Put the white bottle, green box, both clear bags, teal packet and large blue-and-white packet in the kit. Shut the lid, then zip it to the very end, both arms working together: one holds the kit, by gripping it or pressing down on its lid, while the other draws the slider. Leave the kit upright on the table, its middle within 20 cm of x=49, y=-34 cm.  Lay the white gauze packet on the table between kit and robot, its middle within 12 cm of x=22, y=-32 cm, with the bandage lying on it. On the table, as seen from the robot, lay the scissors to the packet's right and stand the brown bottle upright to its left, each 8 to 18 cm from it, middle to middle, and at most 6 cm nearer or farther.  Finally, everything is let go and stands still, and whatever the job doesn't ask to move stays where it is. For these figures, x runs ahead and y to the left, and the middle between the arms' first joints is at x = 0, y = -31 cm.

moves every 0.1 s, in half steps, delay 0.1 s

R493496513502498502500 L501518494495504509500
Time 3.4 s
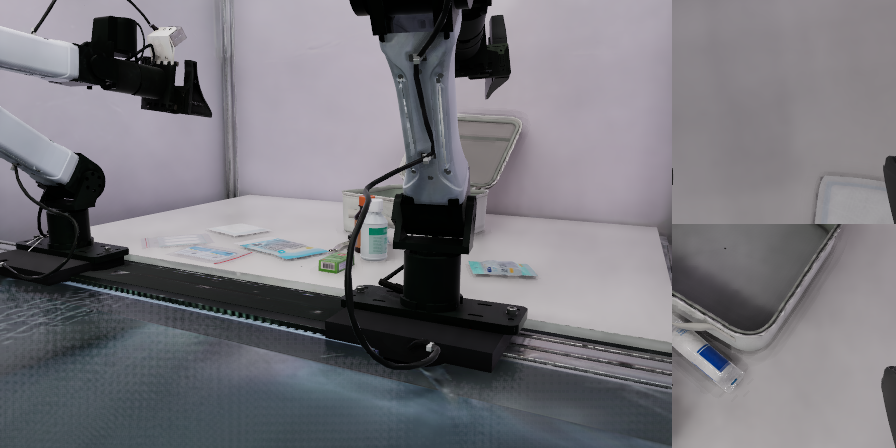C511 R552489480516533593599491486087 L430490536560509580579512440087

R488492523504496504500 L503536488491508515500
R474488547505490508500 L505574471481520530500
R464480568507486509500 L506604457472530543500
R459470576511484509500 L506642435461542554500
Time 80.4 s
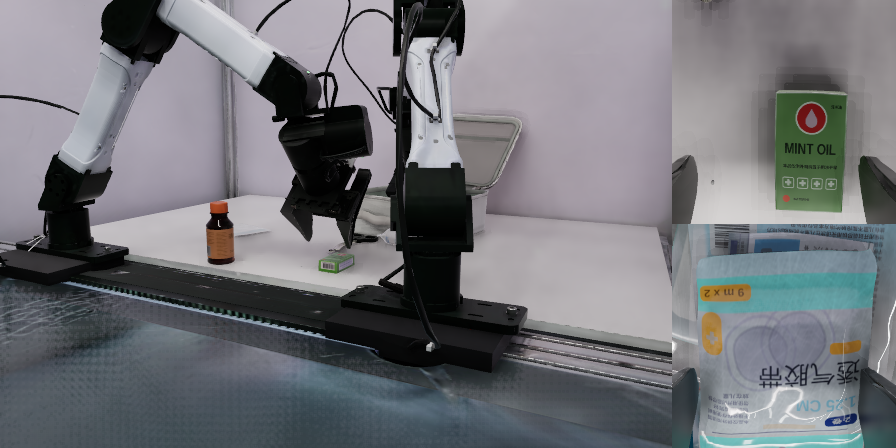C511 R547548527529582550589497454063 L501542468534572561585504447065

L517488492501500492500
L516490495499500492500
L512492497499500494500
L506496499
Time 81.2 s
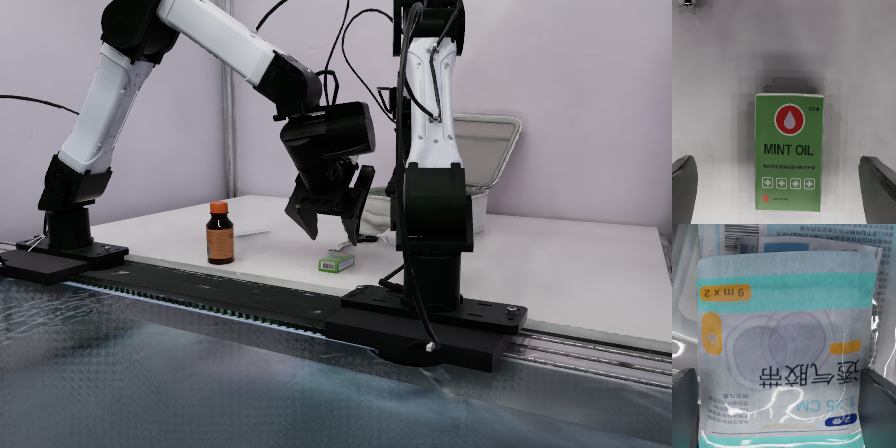C511 R547548528528582550589498455064 L503541467537570561585502447065

R502498498500502500515 L509516491498504498492
R502498500500500500514 L509526489498504498494
L503540488
R501488494498500498500 L497548490500506504500
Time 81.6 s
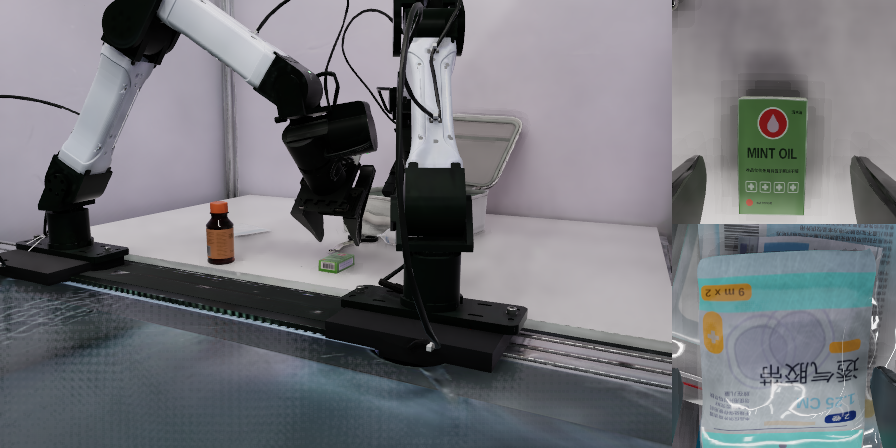C511 R547548528528582550589498455077 L505541466539570560585499447058

R501480490496500498500 L491552493501506506500
R501460492 L484550500501504508500
R502438496 L482548502503504510500
R507406505508496497500 L482536502503504510500
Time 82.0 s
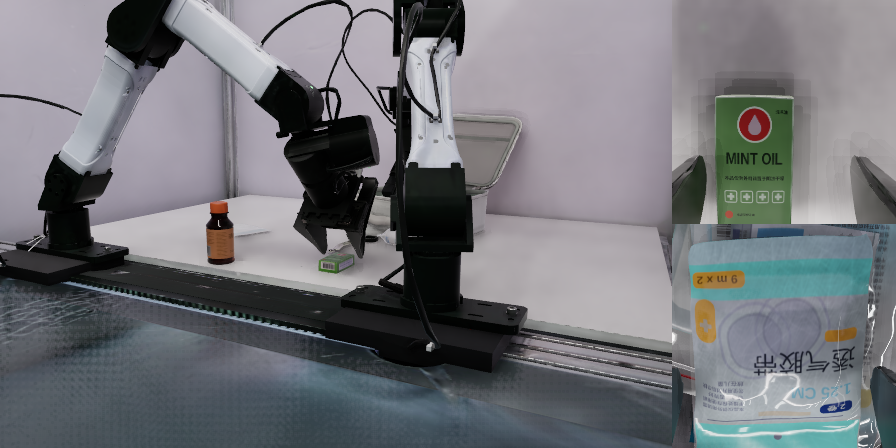C511 R546547527528583548589497455077 L506546465540569560584498446058

R509386507518492496500 L482528502501504508500
R536370480524492496500 L480522502501504508500
R561348462530490495500 L480520502501504508500
R600360430530496495500 L482516502501504508500
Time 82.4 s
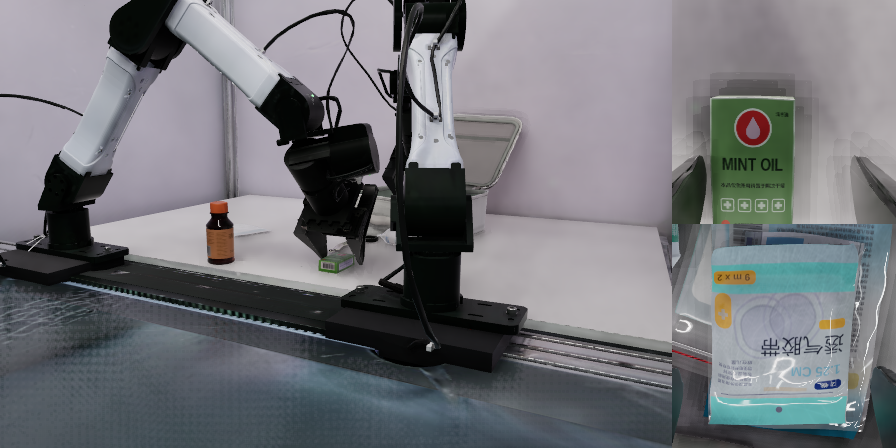C511 R547538527527581552590497457077 L506548465540569560584498446058

R629388415527504493500 L482514502501504508500
R638424407523508492500 L484512502501504508500
R632446407521508490500 L490508499501502506500
R614452413521506488500 L496502498
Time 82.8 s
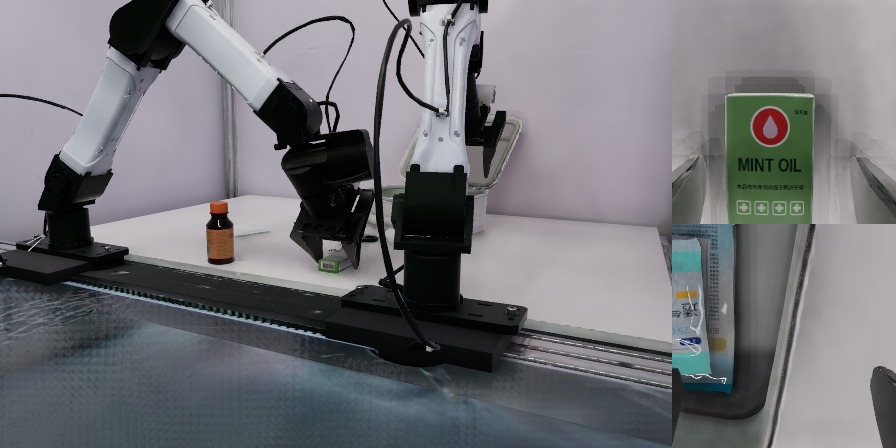C511 R568524512533575557587500451077 L505550466539570560584500446058

R605446420523506486500
R586444434525506486500
R573446445523504484500
R554454459521502486500
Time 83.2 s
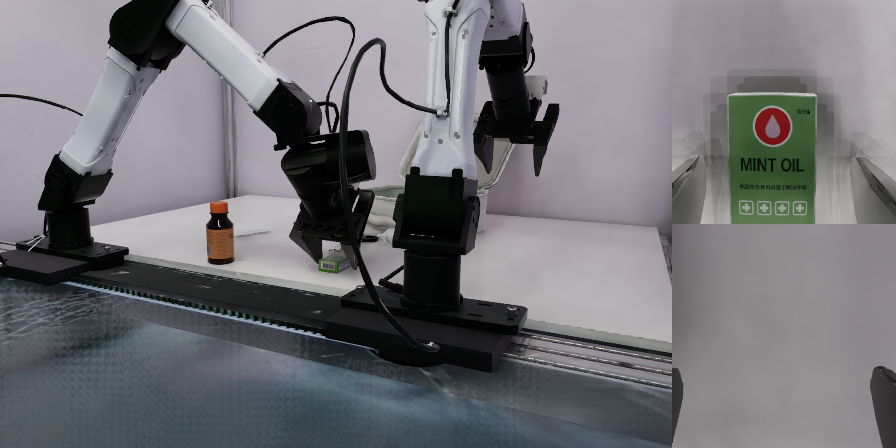C511 R585521497541571558582499443077 L504550466539570560584501445058

R545460466517500486500
R536464475515500489500
R530464477515500489500
R523466484513498489500
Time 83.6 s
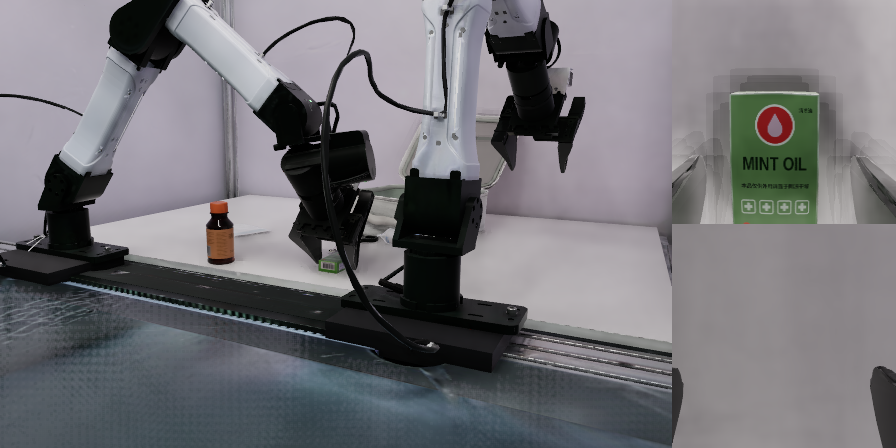C511 R592519491546567559580498440077 L504550466538570560584501445058

R517468486511498491500
R509470493511496491500
R504472498509496493500
R502472498509496493500
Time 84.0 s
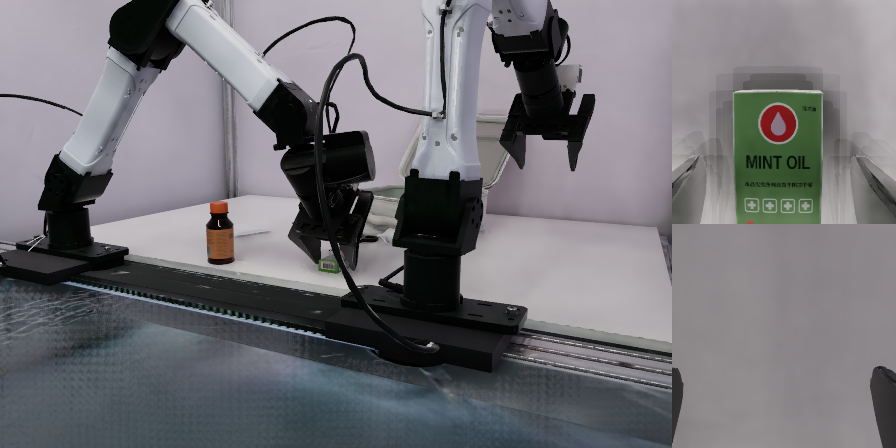C511 R595518489548565559579498439077 L504550466538570560584502445058

R500472500510496495500
R500472500510496495500
R500472500510496495500
R502474500510498495500
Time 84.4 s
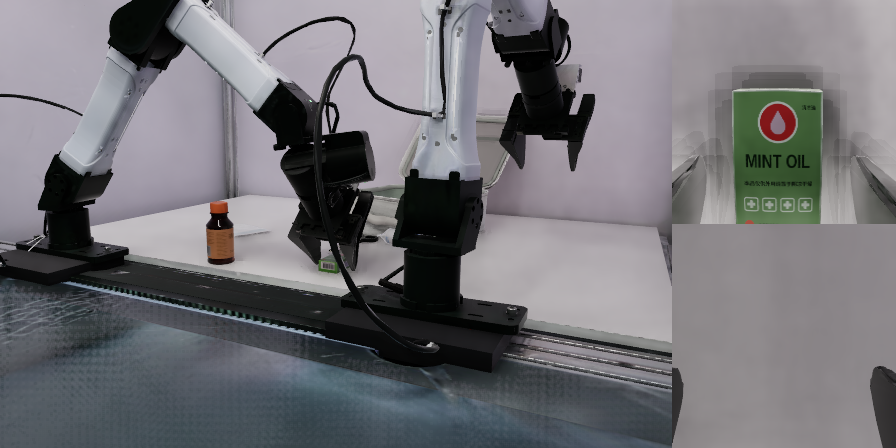C511 R595517489547564560579498439077 L504550466538571560584502445058

R502482502506498495500
R500496502
R500506502
R500508500
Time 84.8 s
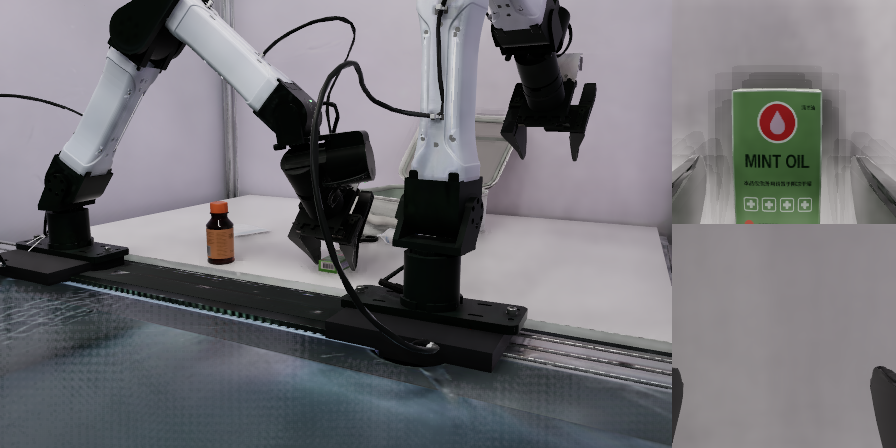C511 R595514489549561563580498440077 L504550466538571560584502445058

R500506500
R500506500
R500506500
R500506500
R500506500
R500506500
R500506500
R500506500 L500500500500500500460
R500506500 L500500500500500500460
R500506500 L500500500500500500460
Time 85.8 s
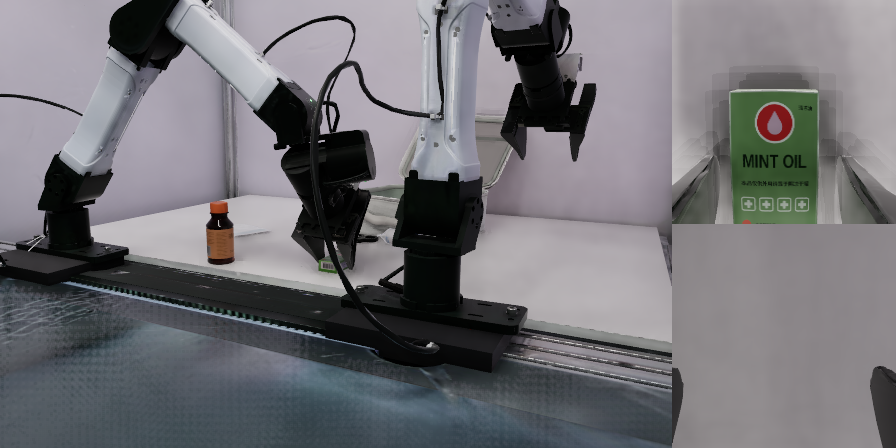C511 R595514489548561563580498440077 L504550466538571560584501445040

R500506500 L500500500500500500468
L500500500500500500468
L500500500500500500468
hold
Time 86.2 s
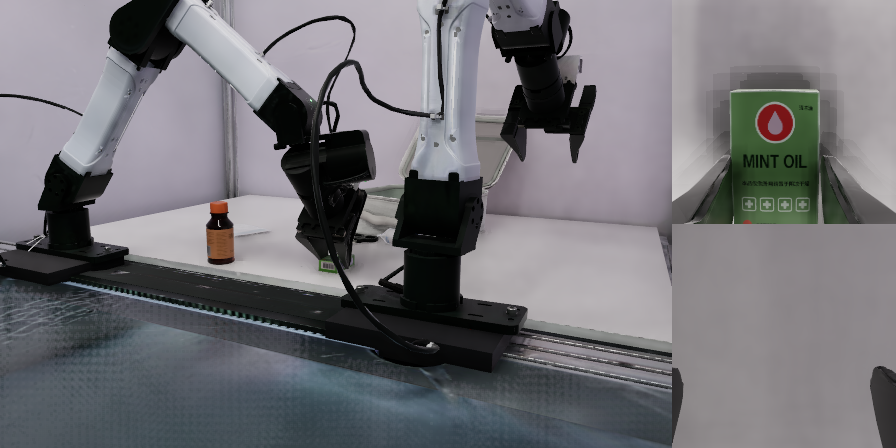C511 R595514489548561563580498440077 L504550466538571560584501445033

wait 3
L500494500
L500488500
L500480500
L500470500
L498468500
L498466500
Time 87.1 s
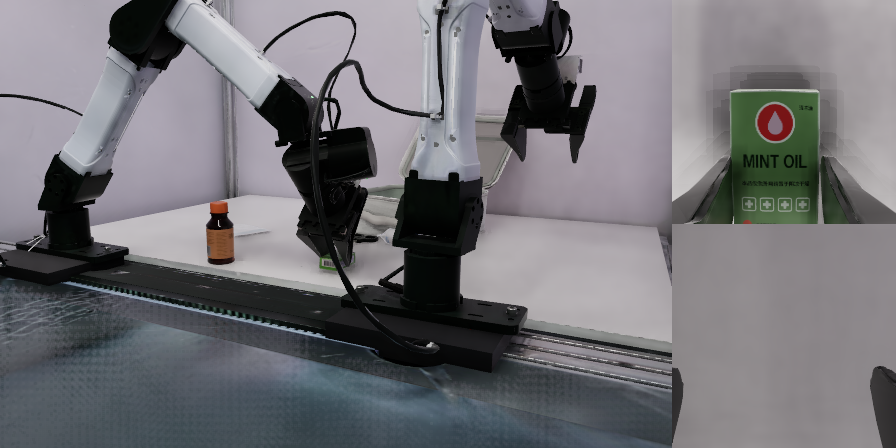C511 R595514489548561563580498440077 L504549466538571560584502445033

L496470500
L498472500
L500474500
L502474500
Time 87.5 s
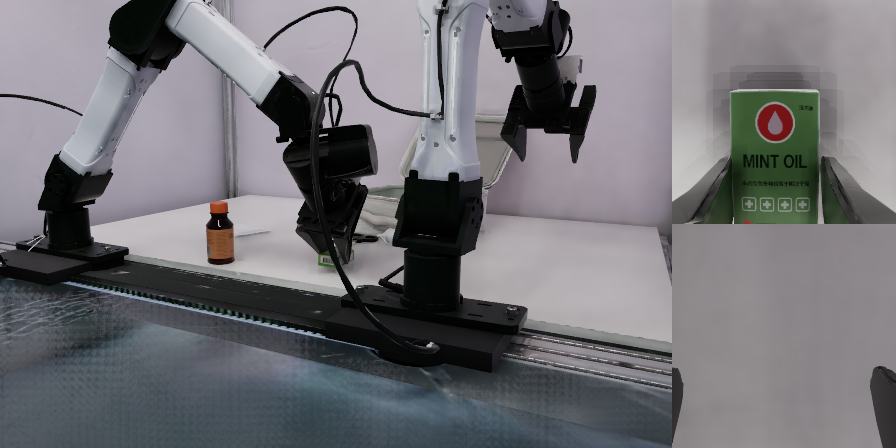C511 R595514489548561563580498440077 L504548466537571560584504445033

L502474500
L502476500
L502476500
L502478500
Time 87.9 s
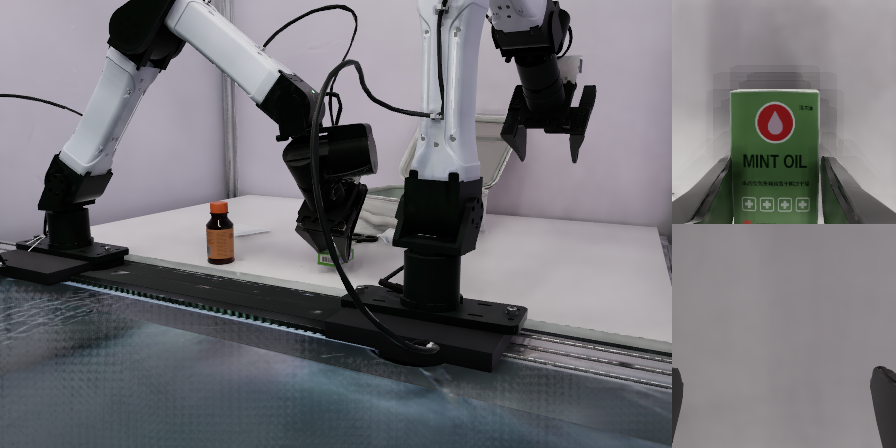C511 R595514489548561563580498440077 L504547466537571560584503445033

L502486500
hold
L498506500
L498508500
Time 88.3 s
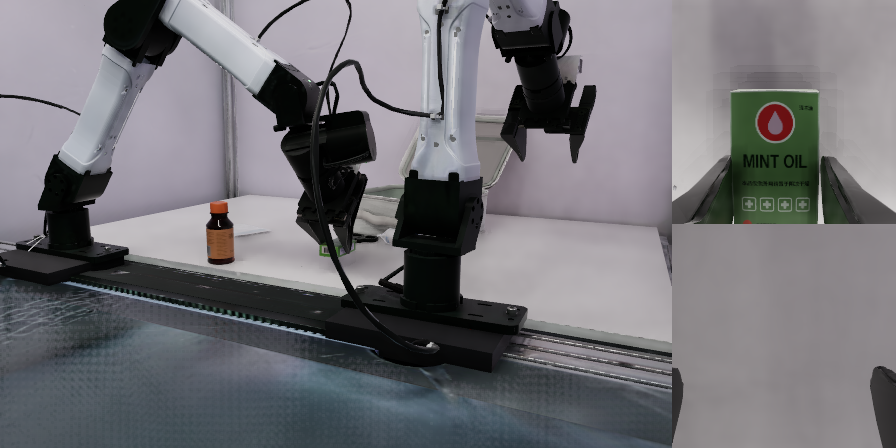C511 R595514489548561563580498440077 L504544466538570560584501445033

L498506500
L498508500
L498506500
L498506500
L498506500
L498506500
L498506500
L500496504500504504490
L501488510501506508490
L519468534497510510490
L540446559495514511490
L567420594492518505490
L580406623492520501490
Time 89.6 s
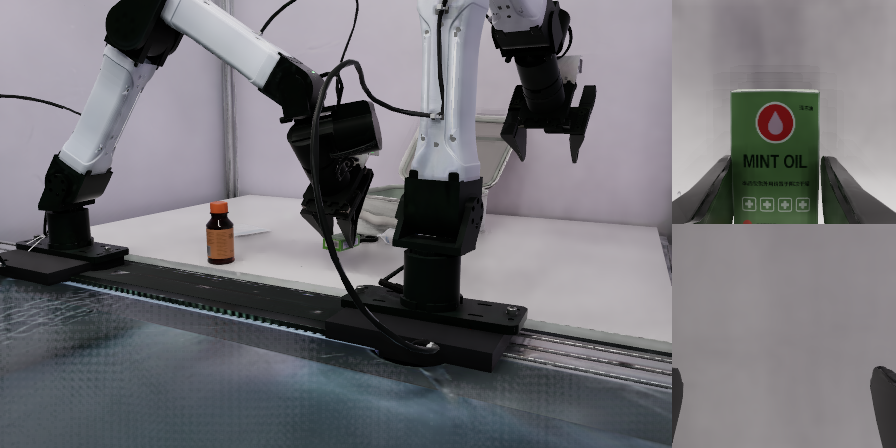C511 R595514489548561563580498440077 L508540468539573557581502441033

L583400635494528497490
L589396632495536492490
L595408634499546490490
L601418637503550488490
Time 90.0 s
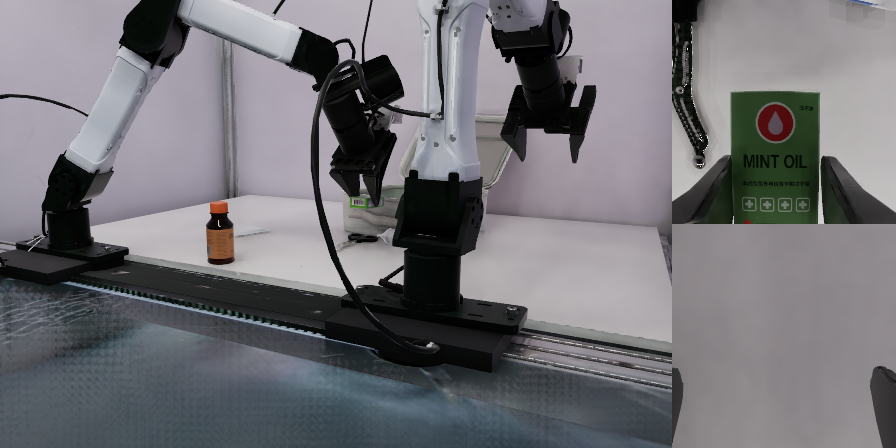C511 R595514489548561563580498440077 L519527490543575551577499436033

L606446647509554487490
L605478653513558487490
L594520642513562491490
L585540633513564493490
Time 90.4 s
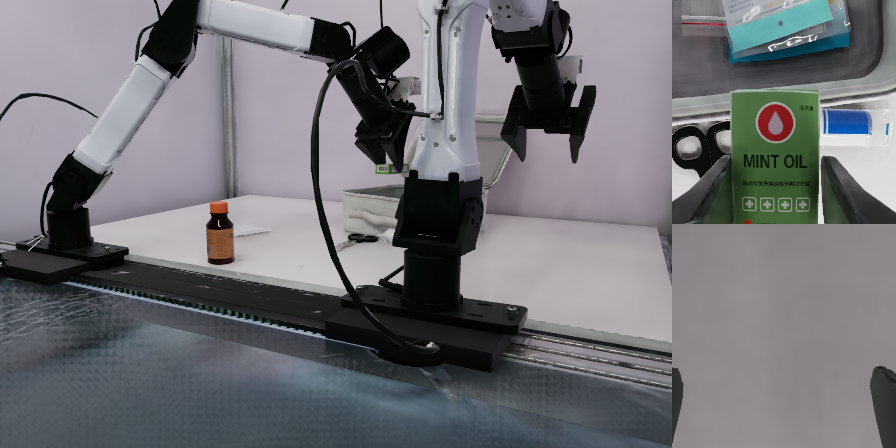C511 R595514489548561563580498440077 L532518513556571542563496423033

L568556598510560495490
L555564569508556497490
L542558536506546497490
L536548521506536495490
